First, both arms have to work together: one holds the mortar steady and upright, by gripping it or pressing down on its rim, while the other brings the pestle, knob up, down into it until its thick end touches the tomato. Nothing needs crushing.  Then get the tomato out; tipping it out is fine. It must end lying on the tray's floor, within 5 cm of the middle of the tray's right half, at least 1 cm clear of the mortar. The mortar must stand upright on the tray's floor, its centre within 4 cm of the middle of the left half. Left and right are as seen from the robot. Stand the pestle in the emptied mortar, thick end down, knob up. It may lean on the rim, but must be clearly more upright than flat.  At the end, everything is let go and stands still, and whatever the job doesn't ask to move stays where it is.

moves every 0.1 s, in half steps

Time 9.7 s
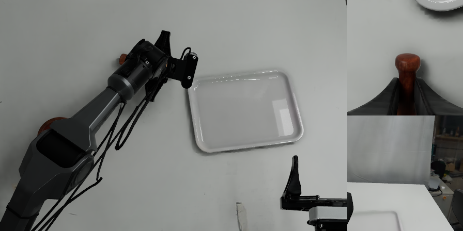C569 R572684302504499600599490496100 L498740374510592538476539411017

L502496504502500498484
R479494513494488500500 L500472502502498496490
R458486525490476497500 L500450500504496496490
R436480532486466495500 L494432494509490489490
R422474533488460495500 L491420487511482481490
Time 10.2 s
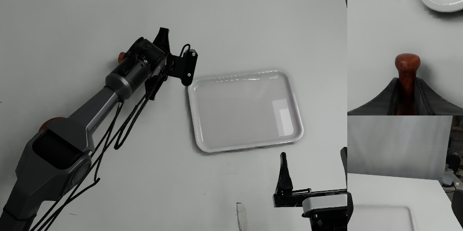C569 R565684305491508599599490509100 L498735374511591540480542411017

R440478524494470496500 L495434492511486481490
R438484524494472496500 L493440489514484477490
R432490525494470494500 L487444483516482475490
R432490523496470494500 L485448483514482477490
R426492521496470496500 L483444483516484475490
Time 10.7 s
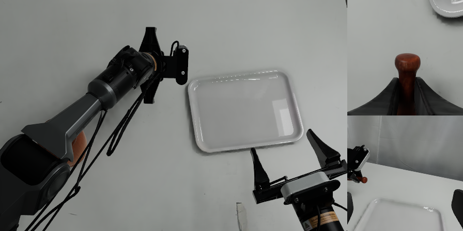C569 R551684310470516594594489532100 L496726370518585549498550413017

R420494523496468496500 L479442481518484473490
R422496523496468496500 L477444480516484473490
R418498520498468496500 L475444480516484471490
R415500518496466496500 L473442480516484469490
R413502518494466498500 L471444478516484469490
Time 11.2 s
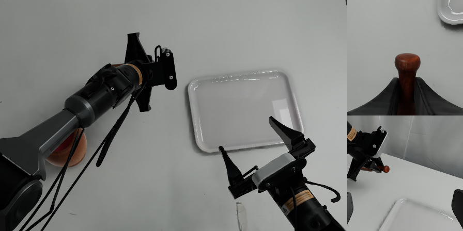C569 R536687314453524585585487551100 L492717364526577559516557419017

R409502516494466498500 L469444480514486469490
R405504514494466498500 L467442478514488469490
R405506514494466498500 L466442476514488467490
R431502509496476500500 L475456484512492477490
R431504507496476500500 L473456484510492477490
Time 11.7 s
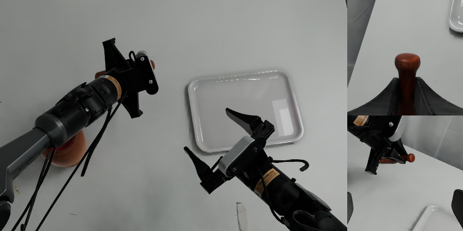C569 R519690317437531572572489568100 L486709359534566567533558426017

R423508509496474500500 L469454480508494474490
R411510510496472500500 L462448473508492468490
R427506507498476500500 L469454482508494474490
R429508505498476502500 L469454480508494472490
R421510505496474502500 L463452477506494470490
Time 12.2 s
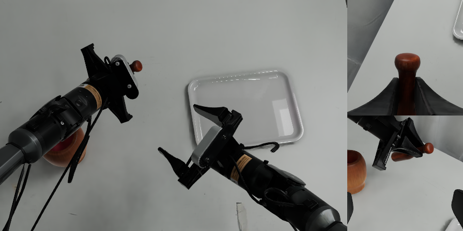C569 R505694319428535559561491579100 L480702354541557571545555430017

R411516506494472500500 L458446471506492466490
R430510503496478500500 L467454480506496474490
R430512501498478502500 L467454478506496474490
R424516501498476502500 L462452473504496472490
R412518504496472502500 L456448467504496468490
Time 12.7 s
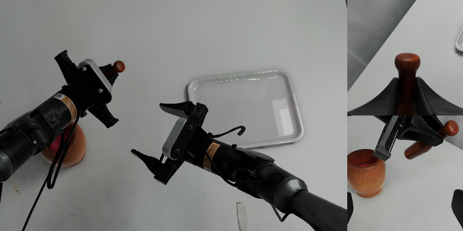C569 R490699321420538546548494588100 L473694349547547574558547433017

R430512501496476502500 L466456474504498474490
R430514499496478502500 L466456472504498474490
R426518499496476502500 L460456467504498470490
R414520500496474502500 L455452461504498466490
R436514498498480502500 L466462470504498474490
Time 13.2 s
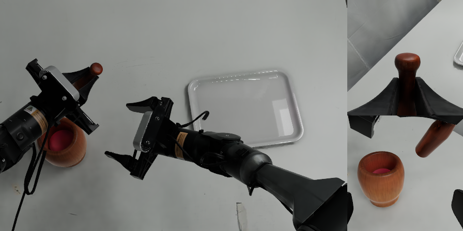C569 R476704322414541532534497594100 L464686343553536577568537436017

R438514496498480502500 L460462465502498472490
R436514498498480504500 L451462457500496468490
R434514497498480504500 L447464454498496468490
R442514496498482502500 L449470450496496468490
R454510495498486502500 L453478453496498470490
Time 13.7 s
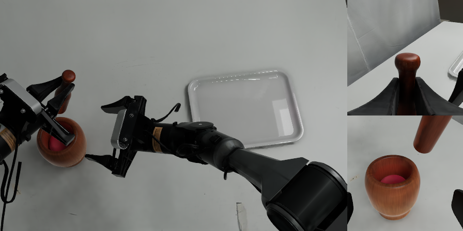C569 R464709322411541521523498597100 L455680335557526578576521438017

R462506495498488502500 L457484455496498472490
R472502494500490502500 L468488466498498478490
R478500495500492502500 L476490470497498482490
R484498495500494504500 L480492475497498486490
R486498495500494504500 L482494475497498486490
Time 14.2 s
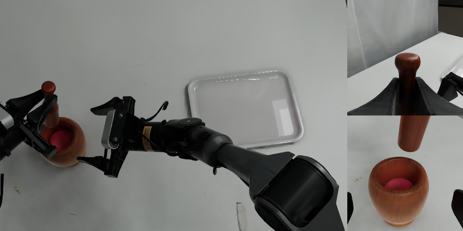C569 R460710321410541517518499598100 L449679329558521579579509439017

R488498495 L483496479499498488490
R488496497 L487496481499500490490
R490494495 L491494485499500492490
R492494495 L491494485499500492490
R494494496 L489496483499498490490
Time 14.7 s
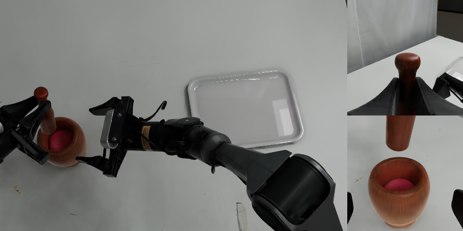C569 R459711322410541516518500598100 L446679326559519578579504439017

R494494498 L489498485499498490490
R494494498 L493498489500498494490
R494494498 L496496494
R496496498 L498496496
L498496496
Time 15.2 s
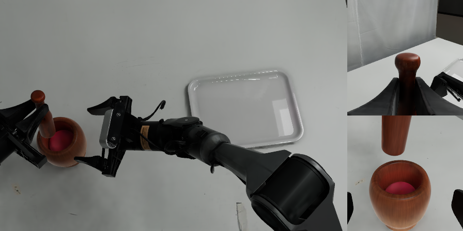C569 R458710321410540516517500599100 L446679325559518579580501440017

L498496498
L498496498
hold
hold
hold
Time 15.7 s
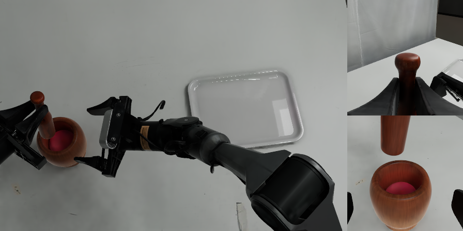C569 R458710321410540515516499599100 L445678324559518579580501440017

hold
R480512501
R462524503500500504500
R448532504500500506500
R445534508501502508500
R449526509501502510500
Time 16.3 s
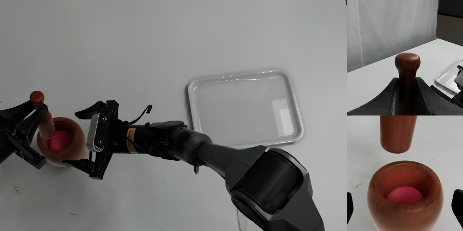C569 R450716321409538514515500599100 L445678324559518579580501440017

R455520509503502510500
R457518509503502510500
R459516511503502508500
R465516510501502508500
R469514508502502506500
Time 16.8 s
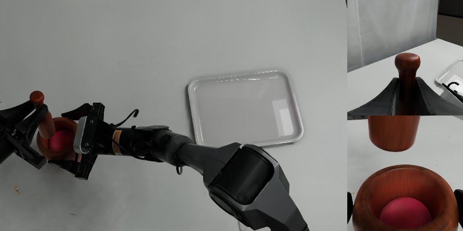C569 R442721323407533515516500599100 L445678324559518579580501440017

R482506505 L506518506
R490502503 L511536513
L511554515
L511566513
R500498500500500502460 L508568507
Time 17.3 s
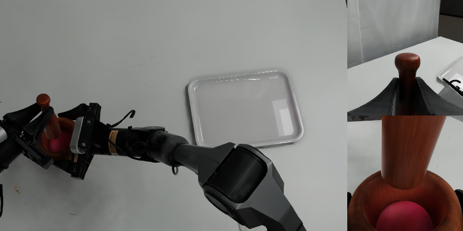C569 R440722323406532515516500599100 L446686326558517579581501441017

R500498500500500502460 L506564502
R500498500500500500460 L506546500
L506538500
L506534500
L506532500
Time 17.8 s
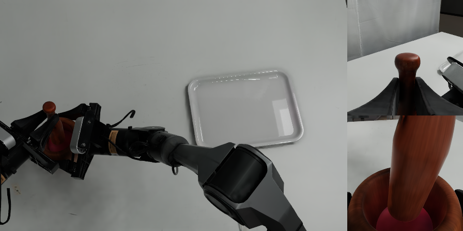C569 R440722323406532515516500599100 L446695326558517580581501441017

R498492500 L506528498
R498486502 L506524498
R498482502 L506522498
R498482502 L506518498
R498482502 L506520498
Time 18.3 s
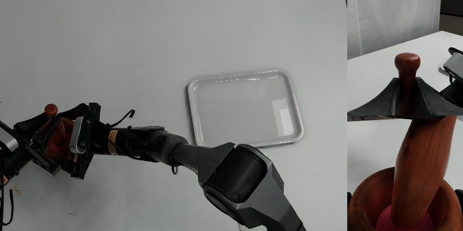C569 R440722323407532515516500599100 L446698327558516580581501441017

R498482502 L506524496
R500482502 L506524496
R500484500 L506522496
R500484500 L506520496494502500490
R498484500 L506520494492502499490
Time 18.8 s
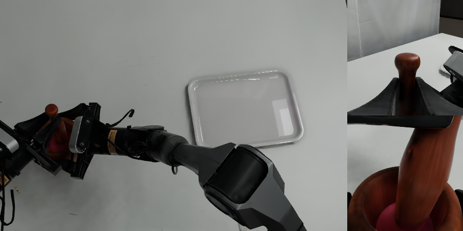C569 R440722323407533515516500599100 L446698327558514580581502441017

R498486500 L506522494492504501490
R498486500 L506522494492504501490
R498488500 L504520494494502502490
R498488500 L504518496494502502490
R498488500 L504518496494502502490
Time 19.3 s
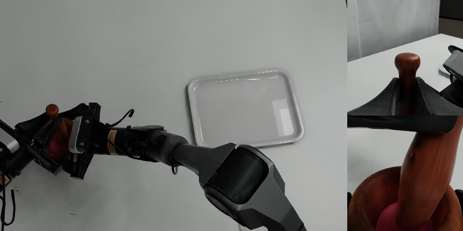C569 R440722323407534515516500599100 L447698327559514580580501440017

R498488500 L502516496494502502490
R498490500 L502516496494502502490
R496490500 L502516496494500502490
R496490498 L500514496494500502490
R496490500 L500486496494500502490
R498492500 L500456496492500501490
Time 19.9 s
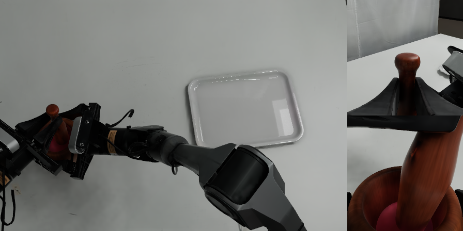C569 R440722323407534515516500599100 L447698327559515579580500440017

R498492500 L500430498494500502490
R500492504 L500406500
R502500506 L502398502506502498490
R513484509494508502490 L502380502508502497490
R523466512490514501490 L502364500508502497490
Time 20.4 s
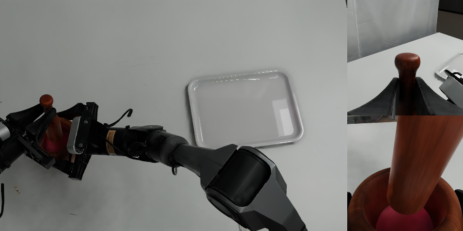C569 R439718322406531515516500599100 L447685326559520578580499440017

R533458512484524503490 L501364508510502499490
R539462515480530503490 L503372514510502499490
R541476515478530500490 L505386518510504499490
R541492511476530498490 L516394527512506497490
R542498505474530498490 L526398536514510499490
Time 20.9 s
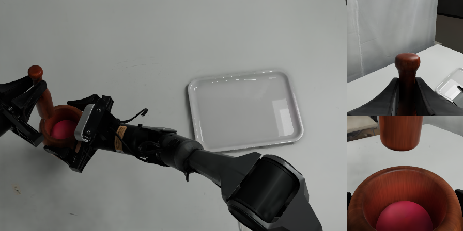C569 R447707326409529529534512593100 L448665331561518577578501438017

R538502503474528498490 L529412540512510499490
R546506505470532500490 L542440529508510497490
R552510508468536500490 L557462514504510494490
R557516510464540500490 L554478502503508492490
R561522510464540500490 L542478497503504490490
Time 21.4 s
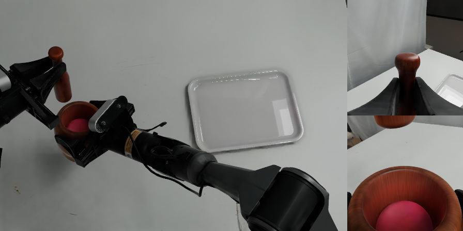C569 R456705327417533544554531578100 L458660336567517573574501432017

R565524513464540500490 L520474497505502492490
R567526511464538498490 L508474499504500494490
R569526511462536497490 L502474498506500494490
R570524509462536499490 L500474498506500494490
R574522509462536501490 L500474498506500496490
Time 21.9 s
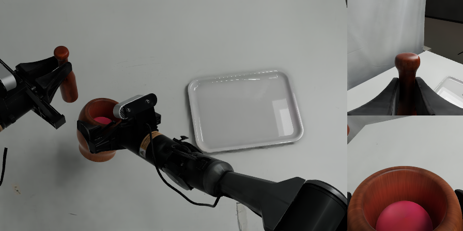C569 R469705330430543557571549551100 L459660336567517572574499432017

R577520511462536501490 L500474496506500496490
R581520512460536503490 L500476496506500496490
R581520512460534503490 L500476498506500496490
R584524510460534505490 L502480496
R586526510458532505490 L502484496
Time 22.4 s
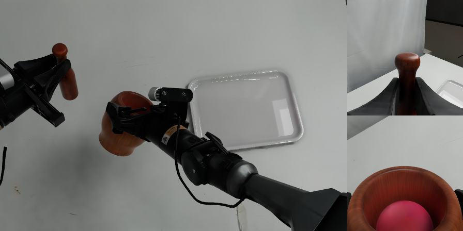C569 R485704334442553562576563517100 L459658336567515573574499433017

R588530508457530507490 L502490496
R588532508457530509490 L502496496
R588534504457528511490
R586538502457528513490
R558534496467518510490
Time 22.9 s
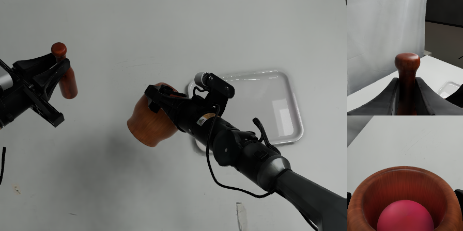C569 R503704338451561562569571485100 L459657336567514573574500433017

R557538494467518512490
R563542492465518516490
R551540489469512512490
R553544492469512514490
R555548490467514518490
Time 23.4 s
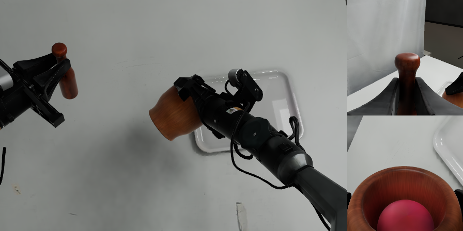C569 R516708341455565561557574463100 L459657336567514573574500432017

R543544487471510516490
R541552487471510518490
R541558489469512520490
R537560489471510520490
R537570487469510518490
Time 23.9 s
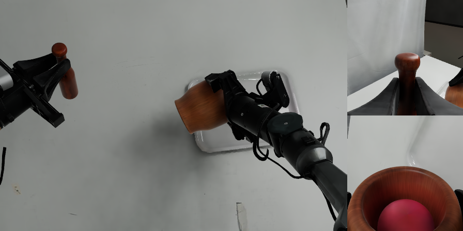C569 R530714344459569560542573446100 L459657336567514573574500432017

R535578484469510520490
R529574484471510520490
R525574482470508522490
R517568481472506522490
R503554480479502521490
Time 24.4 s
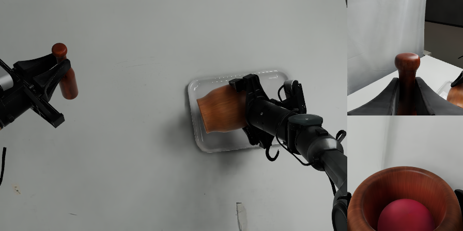C569 R542725345463574556528567431100 L459657336567514573574500432017

R490546477482496525490
R480542477484492533490
R473542478483488537490
R471538478485488541490
R469526478487488541490
